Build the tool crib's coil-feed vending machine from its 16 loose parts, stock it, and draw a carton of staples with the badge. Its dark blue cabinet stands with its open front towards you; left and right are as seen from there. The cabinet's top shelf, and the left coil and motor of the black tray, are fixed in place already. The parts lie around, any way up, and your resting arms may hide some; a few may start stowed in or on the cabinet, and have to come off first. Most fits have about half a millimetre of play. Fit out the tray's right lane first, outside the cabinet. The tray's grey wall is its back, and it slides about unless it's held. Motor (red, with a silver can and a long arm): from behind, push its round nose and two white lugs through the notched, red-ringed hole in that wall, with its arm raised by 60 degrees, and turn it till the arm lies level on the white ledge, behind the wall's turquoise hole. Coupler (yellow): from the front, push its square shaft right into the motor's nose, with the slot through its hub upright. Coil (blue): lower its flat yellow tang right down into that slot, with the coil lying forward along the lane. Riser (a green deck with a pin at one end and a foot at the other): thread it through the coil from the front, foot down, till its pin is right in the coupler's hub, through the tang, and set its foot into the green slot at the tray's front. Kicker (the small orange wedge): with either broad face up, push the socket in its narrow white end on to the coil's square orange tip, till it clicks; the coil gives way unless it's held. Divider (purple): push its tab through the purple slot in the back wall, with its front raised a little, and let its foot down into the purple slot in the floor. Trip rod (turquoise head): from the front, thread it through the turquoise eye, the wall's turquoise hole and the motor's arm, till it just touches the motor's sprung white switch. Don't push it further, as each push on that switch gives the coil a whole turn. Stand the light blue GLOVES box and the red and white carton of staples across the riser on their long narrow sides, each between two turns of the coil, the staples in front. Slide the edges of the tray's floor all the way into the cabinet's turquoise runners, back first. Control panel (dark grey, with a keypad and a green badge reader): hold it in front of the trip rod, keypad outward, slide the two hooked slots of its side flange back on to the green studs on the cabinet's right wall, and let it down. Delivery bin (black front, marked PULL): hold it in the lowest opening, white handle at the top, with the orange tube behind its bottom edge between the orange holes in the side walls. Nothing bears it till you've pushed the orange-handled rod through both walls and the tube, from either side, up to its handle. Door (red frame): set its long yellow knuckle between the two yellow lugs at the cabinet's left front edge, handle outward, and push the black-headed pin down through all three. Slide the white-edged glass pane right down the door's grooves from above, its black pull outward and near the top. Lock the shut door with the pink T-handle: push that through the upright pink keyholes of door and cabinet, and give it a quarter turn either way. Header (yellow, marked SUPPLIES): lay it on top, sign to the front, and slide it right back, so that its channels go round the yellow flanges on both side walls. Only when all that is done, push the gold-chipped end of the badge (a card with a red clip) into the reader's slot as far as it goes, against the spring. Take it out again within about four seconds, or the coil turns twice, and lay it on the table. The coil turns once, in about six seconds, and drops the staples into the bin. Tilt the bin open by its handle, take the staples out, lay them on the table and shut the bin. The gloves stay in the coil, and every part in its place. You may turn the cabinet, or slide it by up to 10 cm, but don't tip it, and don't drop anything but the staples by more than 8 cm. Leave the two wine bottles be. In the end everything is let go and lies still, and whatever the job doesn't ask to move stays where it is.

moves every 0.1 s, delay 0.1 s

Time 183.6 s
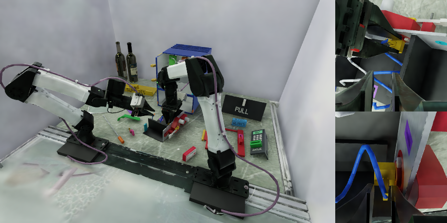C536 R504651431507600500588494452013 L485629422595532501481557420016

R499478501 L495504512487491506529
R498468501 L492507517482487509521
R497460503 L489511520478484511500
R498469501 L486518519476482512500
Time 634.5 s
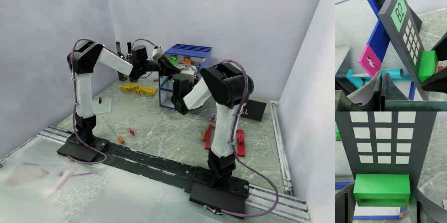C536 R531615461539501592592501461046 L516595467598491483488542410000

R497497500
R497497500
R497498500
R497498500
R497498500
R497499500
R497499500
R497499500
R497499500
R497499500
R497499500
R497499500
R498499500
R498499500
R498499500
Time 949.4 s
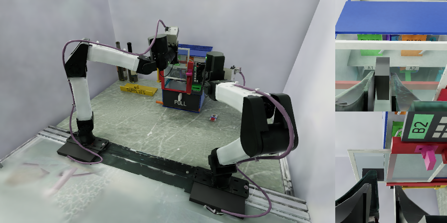C536 R537582449510506599506600494018 L511576475532494594595501468012

hold
hold
hold
hold
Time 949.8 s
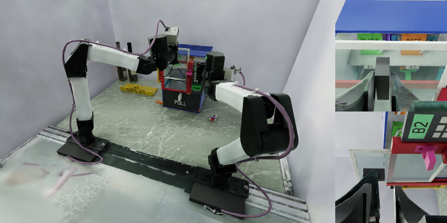C536 R537582449510506599506600494018 L511576475532494594595501468012

hold
L499505501
L499511501
L499519501
L500521501
L500521501
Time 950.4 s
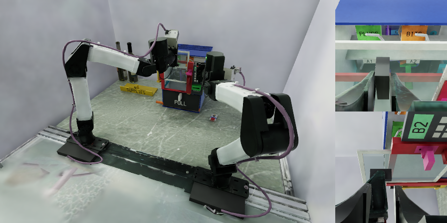C536 R537582449510506599506600494018 L511580475533496594594502467012

L501519501
L501517501
L501511502
L500508502
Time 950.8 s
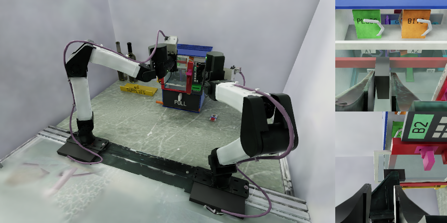C536 R537582449510506599506600494018 L511586475534496594594502466012

L500506502
L500508502
L500510502
L500511502
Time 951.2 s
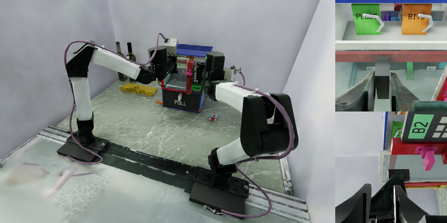C536 R537582449510506599506600494018 L511588475534496594594501466012

L500508502
L500505502
L500502502
L500501502
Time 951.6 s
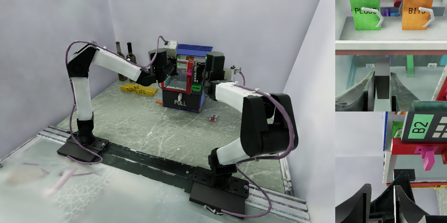C536 R537582449510506599506600494018 L511591475534496594594501466012

hold
L500498501
L500498501
L500498501
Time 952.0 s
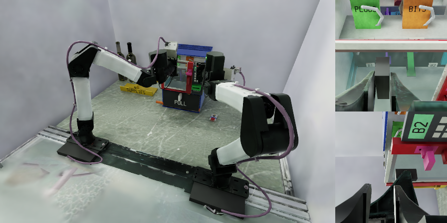C536 R537582449510506599506600494018 L511591475533495594594502467012

L500498501
hold
L501498500
L501498500
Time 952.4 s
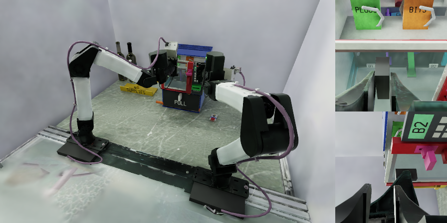C536 R537582449510506599506600494018 L511591475533495594594502467012

hold
L500498500
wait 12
L500501500
L501504500
L501507500
L501510500
L500510500
L500509500
L501509500
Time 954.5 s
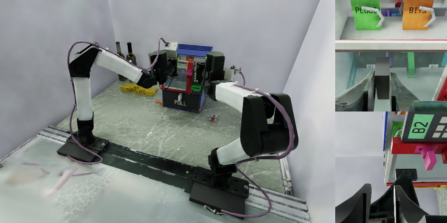C536 R537582449510506599506600494018 L511591475533494594594502467012

L501509500
L501510500
L500510500
L501509500
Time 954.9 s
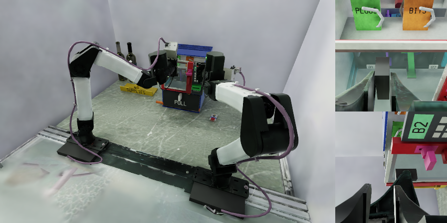C536 R537582449510506599506600494018 L511592475533494594594502467012

L501508500
L500506500
L500505500
L500505500
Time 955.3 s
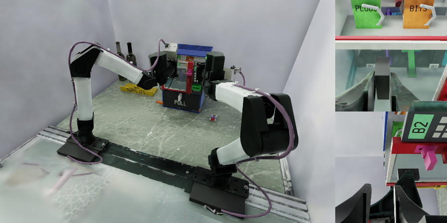C536 R537582449510506599506600494018 L511593475533493594595502468012

L500505500
L500505500
L500505500
L500505500
L501505500
L500504500
L500504500
L500504500
L501504500
L500503500500500501514
L500501500500500501512
L500501500500500501511
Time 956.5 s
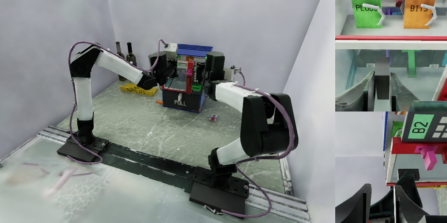C536 R537582449510506599506600494018 L511594475532495594595503468018

L501489500501500496500
L501477500503500491500
L501473500503500490500
L501472500503500489500
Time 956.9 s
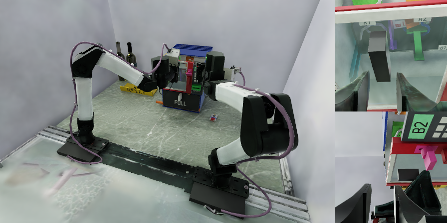C536 R537582449510506599506600494018 L510600475533500595594510468024

L501472500503500489500
L501472500503500489500
L501473500503500489500
L501474500503500490500
L501476500503500491500
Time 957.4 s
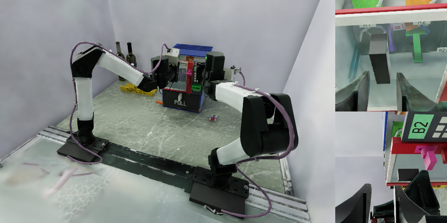C536 R537582449510506599506600494018 L511599475533498595594508468024

L500480500502500493500
L499487500501500496500
L499495500
hold
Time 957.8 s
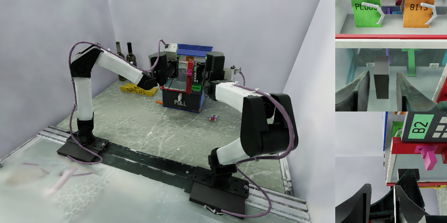C536 R537582449510506599506600494018 L511593475532493594595501468024

L500505500
L500505500
L500505500
L500505500
L500505500
L500505500
L500505500
L500505500
L500504500
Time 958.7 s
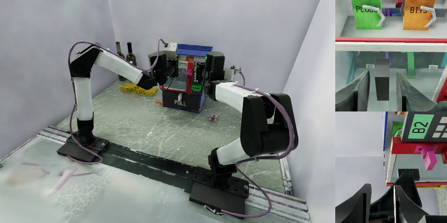C536 R537582449510506599506600494018 L511592475532493594595501468024

L500504500
L500503500
L500503500
L500502500
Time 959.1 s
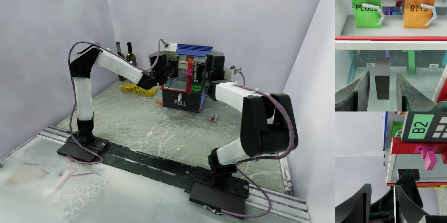C536 R537582449510506599506600494018 L511593475532494594595501468024

L497502489
L493501479
L489495474
L485487473499499499500
L480471489496495496500
L475463505493491496500
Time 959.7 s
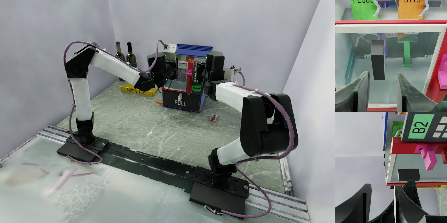C536 R537582449510506599506600494018 L509591468534495594594501466024

L470464518488487494500
L467464526485484492500
L460476532482482492504
L458489533480481493500
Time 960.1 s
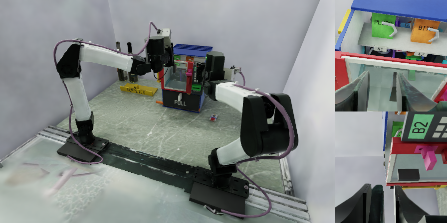C536 R537582449510506599506600494018 L503577472524501597596489476024

L458502530478482494500
L458510529478482495500
L460520528477482495500
L464530528476483496500
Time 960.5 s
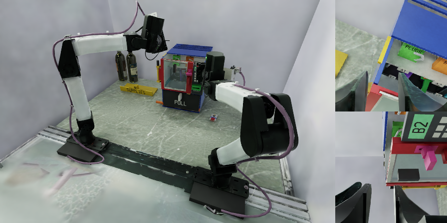C536 R537582449510506599506600494018 L491569483508515599596473497027

L465537528475484496500
L464537526475484495500
L464537525476484494500
L465536524477484493500
